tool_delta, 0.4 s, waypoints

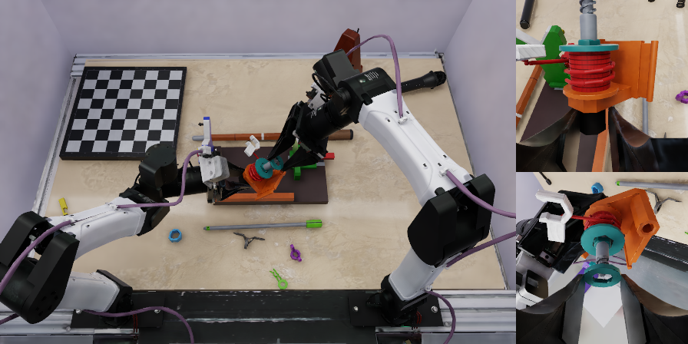R 38 720 419, -65 76 -1, 73 61 -31, 35. L -36 799 417, 97 13 22, 20 17 -96, 25. Camera 957, -1 88 48, 100 1 0

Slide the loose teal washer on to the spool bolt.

R503500510501500501487 L499500500500500500488
